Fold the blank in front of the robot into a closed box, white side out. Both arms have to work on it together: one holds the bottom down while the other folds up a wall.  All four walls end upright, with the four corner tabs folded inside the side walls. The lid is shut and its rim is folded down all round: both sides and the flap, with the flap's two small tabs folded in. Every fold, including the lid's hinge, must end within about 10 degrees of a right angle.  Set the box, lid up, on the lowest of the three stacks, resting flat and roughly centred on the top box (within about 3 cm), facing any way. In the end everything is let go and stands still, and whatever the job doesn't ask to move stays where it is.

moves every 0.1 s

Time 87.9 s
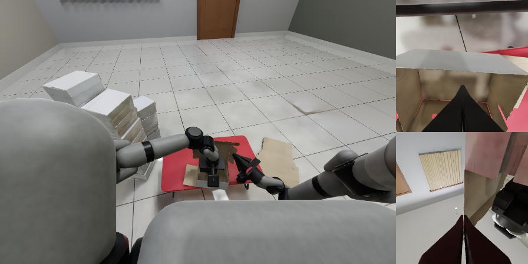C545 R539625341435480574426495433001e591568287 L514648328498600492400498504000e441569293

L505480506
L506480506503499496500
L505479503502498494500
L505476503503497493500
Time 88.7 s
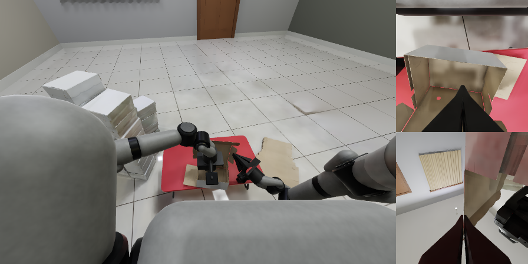C545 R539625341435480574426495433001e591568287 L513639327506600494400506499000e434563291

L499480506503496492540
L495479506504495491534
L495480505504495491514
L496481504503496492500
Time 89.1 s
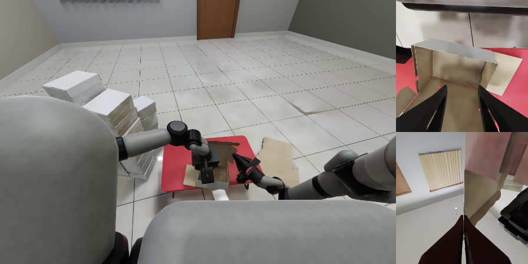C545 R539625341435480574426495433001e591568287 L511634327515599498401515494044e428560287

L494486504503496492500
L492489505503496492500
L490491504503495492500
L490490506504495492500
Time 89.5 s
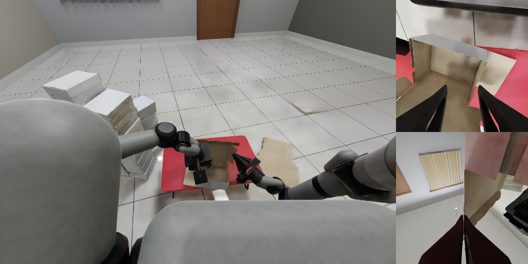C545 R539625341435480574426495433001e591568287 L505633327525597502404525487044e422556281

L491490505504496492500
L495491505503498495500
L495491505503497495500
L495489506504497492500
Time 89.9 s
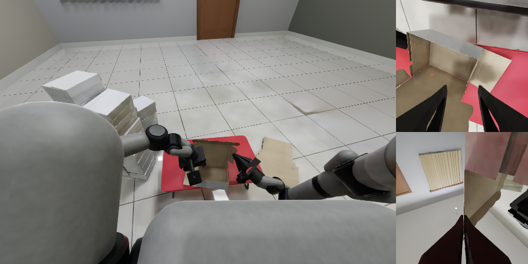C545 R539625341435480574426495433001e591568287 L501632328531595505407532483044e418553277

L490491506504496492500
L488492505504496493500
L492490504504496492500
L497490505503497494500
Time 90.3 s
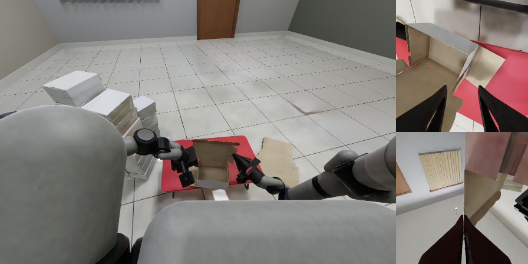C545 R539625341435480574426495433001e591568287 L495632328538592510411539479044e414550272

L496495507503497495500
L497497509504497493500
L493500509504496492500
L492501509504496492500
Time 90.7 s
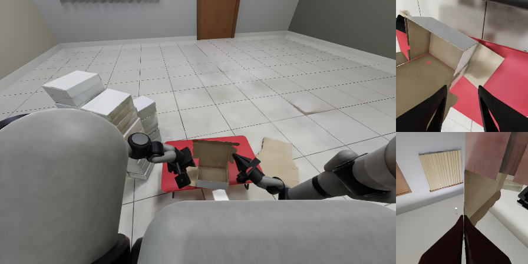C545 R539625341435480574426495433001e591568287 L492634329545588514415547476044e413549269

L492501508503496492500
L495502509503495493500
L498503510504496493500
L500503509504496493500
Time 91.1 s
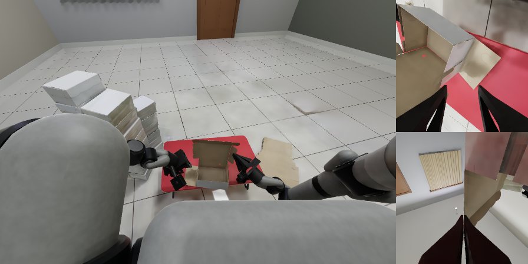C545 R539625341435480574426495433001e591568287 L488638330551584519421555472044e412551267

L501502509504496493500
L501501510503497494500
L500500510503497494500
L502498510503498495500
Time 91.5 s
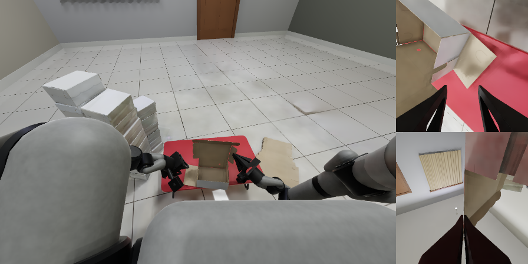C545 R539625341435480574426495433001e591568287 L486642331554581523425559469044e412553266

L506497508503499495500
L505496510504499495500
L506495510504498495500
L506496509503498495500
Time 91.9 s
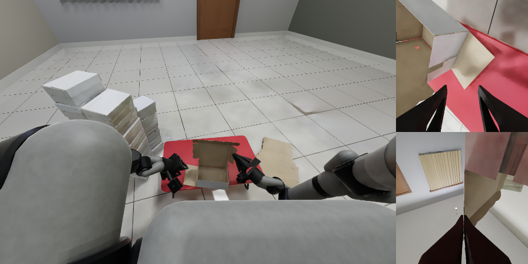C545 R539625341435480574426495433001e591568287 L485644332557578526428562468044e412555266

L506495509503499495500
L506495510503499496500
L507494509503499496500
L507494509503499495500
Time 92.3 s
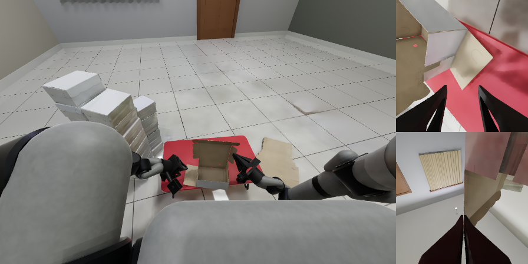C545 R539625341435480574426495433001e591568287 L484646332558577527431564467044e413556266

L506494510503499495500
L505494510503499496500
L507494509504499496500
L507494509504499495500
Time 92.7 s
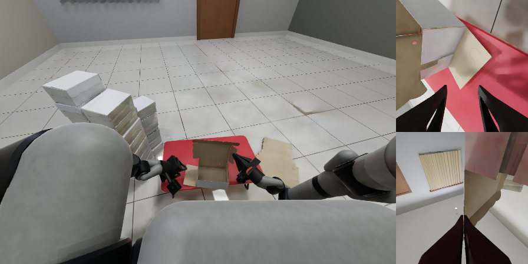C545 R539625341435480574426495433001e591568287 L483648333560575529433567467044e413558265

L506495510503499495500
L505494510503499496500
L507492509503499496500
L508491508503500497500
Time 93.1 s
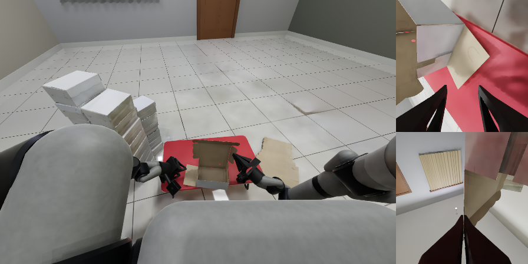C545 R539625341435480574426495433001e591568287 L483649333561573531435568466044e413559265

L507491509502500497500
L507490510503500498500
L507489509503500498500
L508489508502500497500
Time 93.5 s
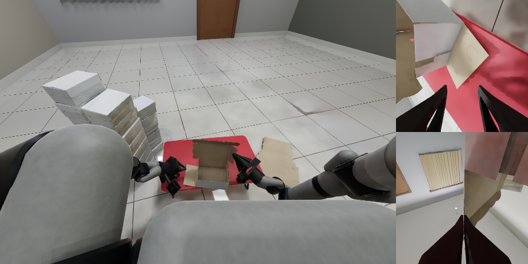C545 R539625341435480574426495433001e591568287 L483649334561573531435569467044e413560265

L506491508502500498500
L505494504
L502496502
L501497502
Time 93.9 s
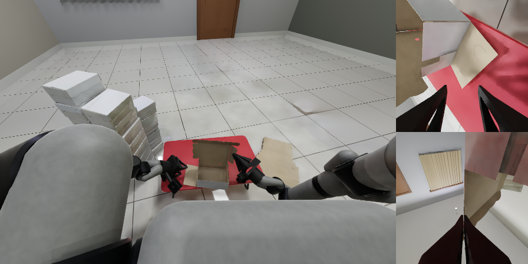C545 R539625341435480574426495433001e591568287 L484648335562572532436570467044e414560265

L500498502
L500498501
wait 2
L501504506500503500500
L503508513500507499500
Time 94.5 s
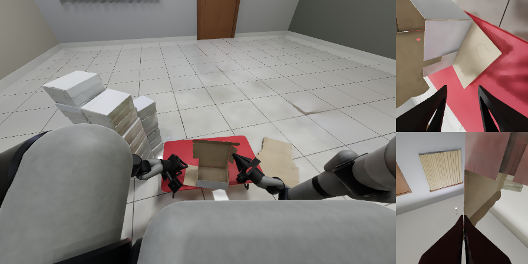C545 R539625341435480574426495433001e591568287 L485648336563571530436570469044e415561266

L506514511501509499500
L509516503500509499500
L516511497499506499500
L517504498
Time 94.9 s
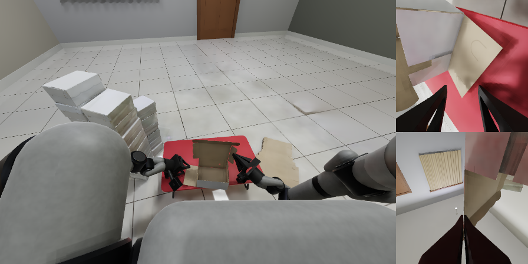C545 R539625341435480574426495433001e591568287 L488653339567570525434571475044e419568270

L515494497
L511488497
L512482495
L511479496
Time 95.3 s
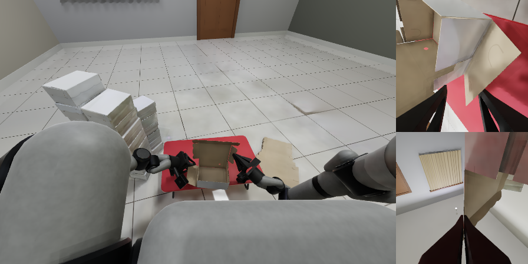C545 R539625341435480574426495433001e591568287 L494647339567569525435572476044e419567271

L516480495
L521483495
L519491494
L515495495
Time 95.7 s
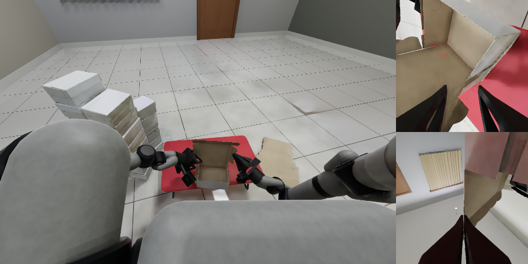C545 R539625341435480574426495433001e591568287 L501641338567570525434571476044e418565271

L510499497
L510499496
L506500497
L502500497
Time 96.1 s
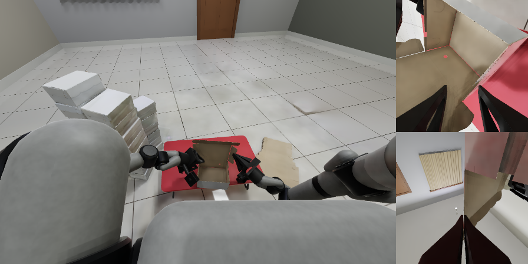C545 R539625341435480574426495433001e591568287 L504641338567570525434571476044e418564271

L490492496
L480483494
L471479494
L468480494
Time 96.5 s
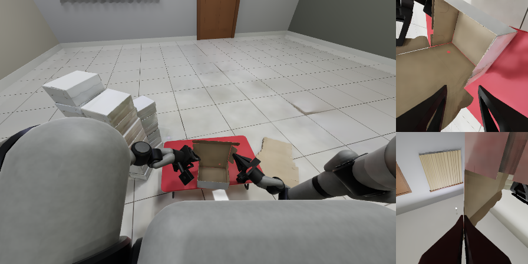C545 R539625341435480574426495433001e591568287 L499635337567570525434572476044e415559270

L480483494502507505495
L490485496505514509495
L496486498507517510494
L498485499508516510494
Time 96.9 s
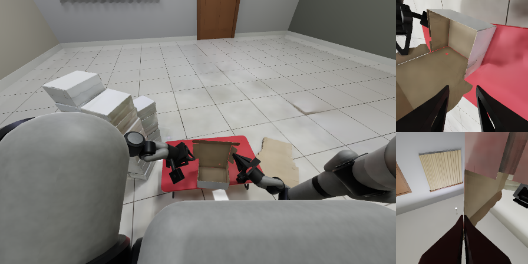C545 R539625341435480574426495433001e591568287 L493629335563575518424565493036e413551270

L499485499508516510494
L499485498507517510494
L497485499507517510494
L498485500507517510494
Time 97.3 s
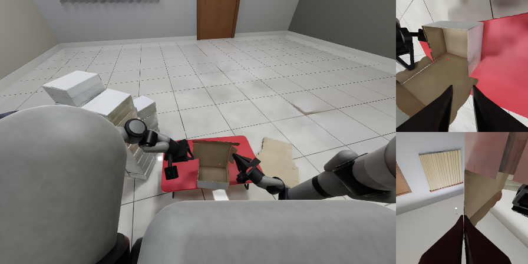C545 R539625341435480574426495433001e591568287 L493623334556582512418554517027e414547273

L499485500508516510494
L499485500508516510500
L498485498507517510500
L497485500507517510500
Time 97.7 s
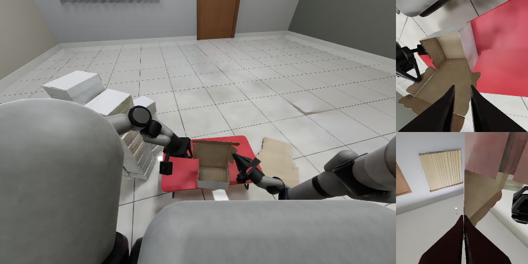C545 R539625341435480574426495433001e591568287 L492618333547588509418540540021e415545275

L499484500508516509500
L500484499507516509500
L499484498507517509500
L499484500507517509500
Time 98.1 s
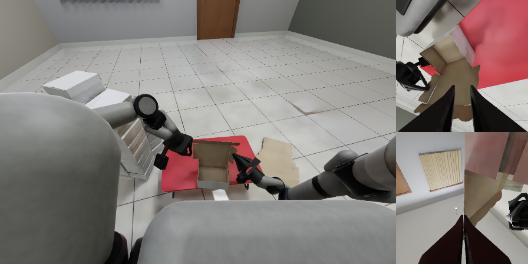C545 R539625341435480574426495433001e591568287 L491613333537593508425524562021e417543278

L500484500507517509500
L500485501507516509500
L501485503507516509500
L502486505507516510500
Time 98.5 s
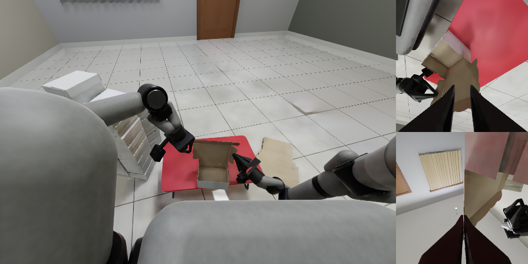C545 R539625341435480574426495433001e591568287 L491608333526596510439509579021e419541282

L505488509507517509500e512487514
L507491510507517509500e514480515
L505494512507516509500
L505495516508516510500
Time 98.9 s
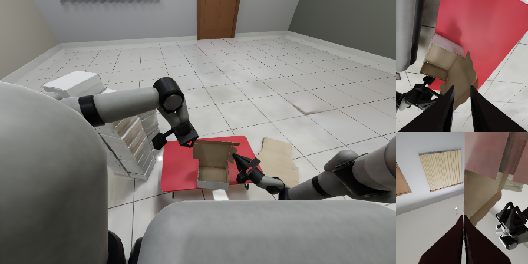C545 R539625341435480574426495433001e591568287 L493605337517598514460494591021e425535288

L506499513507516509500
L506495516509516510500
L502489517508509506500
L504492513506509505500e522469505
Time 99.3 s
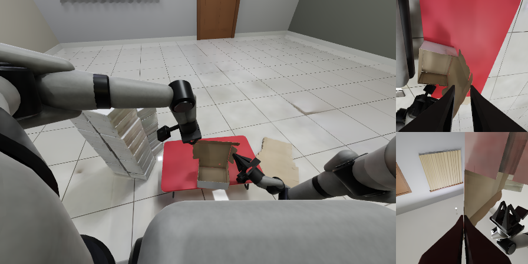C545 R539625341435480574426495433001e591568287 L495605342510597520478482596021e434520291

L502500508504510506500e524471504
L502498509504510507500
L505495507503506503500
L502497506503505503500
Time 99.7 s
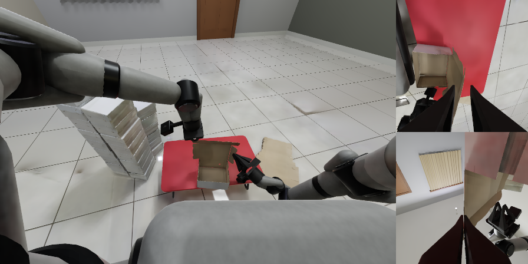C545 R539625341435480574426495433001e591568287 L497604344507597524489477597021e441512292

L498502504502505504500e516484501
L500500506503506505500e519483501
L503497508504506504500
L503499506503506504500
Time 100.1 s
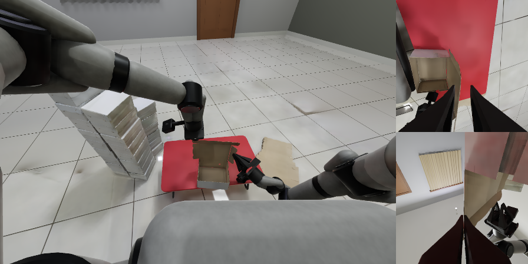C545 R539625341435480574426495433001e591568287 L498604346504596527498474596021e446507293

L499501504502504503500e514488500
L498500502e511489499
L499497503
L498499503
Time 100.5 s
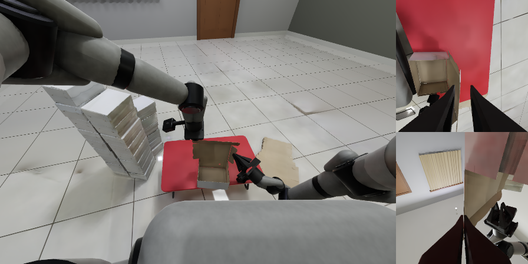C545 R539625341435480574426495433001e591568287 L498605346503596527502473596021e449505293

L499500502
L499500502
hold
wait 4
L499507500500499500500
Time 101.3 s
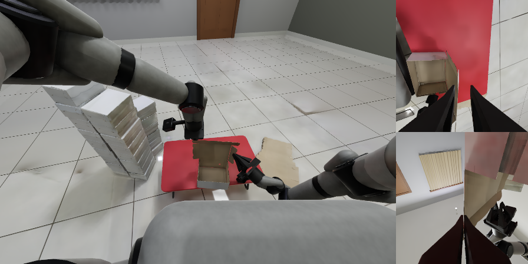C545 R539625341435480574426495433001e591568287 L498605347503596528501472596021e450505293

L499513500500498500500
L498519498499497500500e511502506
L499520497498497500500e515500506
L501508500500499500495
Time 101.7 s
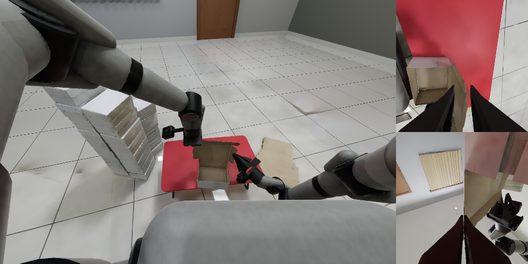C545 R539625341435480574426495433001e591568287 L496613346501596526497474596020e452507295

L504498503501500500495
L502497501501500500494
L502497500500500500494
L501497501500500500495
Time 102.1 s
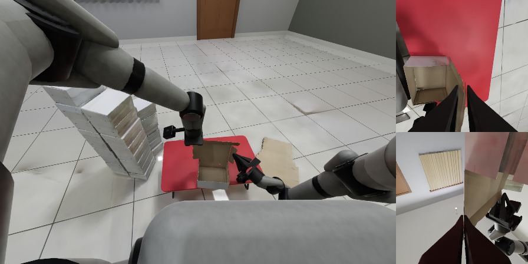C545 R539625341435480574426495433001e591568287 L496613346502596527497473596011e453507295

L501497500500500500495
L501497500500500500495
L502498500500500500495
hold
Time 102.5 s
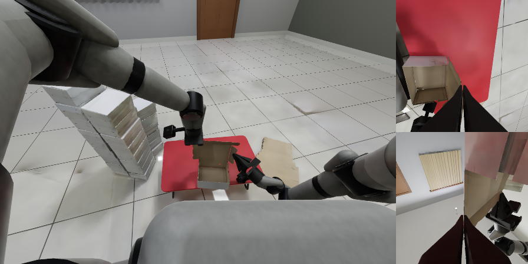C545 R539625341435480574426495433001e591568287 L496612347501596528497473596001e453507295

hold
hold
L501499499500492497507
L501500497500484495500
L501501497500481494500
